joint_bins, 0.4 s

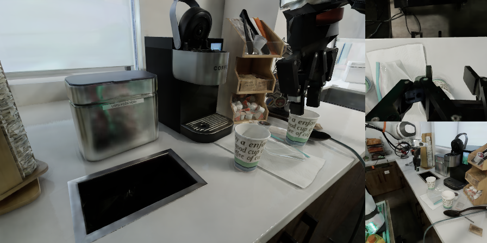R joints 2 -17 14 -133 -1 107 19, 398 98 222, -15 -12 -98, 6 99 -13, 48. Camera 261 474 334, 74 -53 -42, -57 -82 3

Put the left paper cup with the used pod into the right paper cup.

123 159 120 138 131 173 108 135
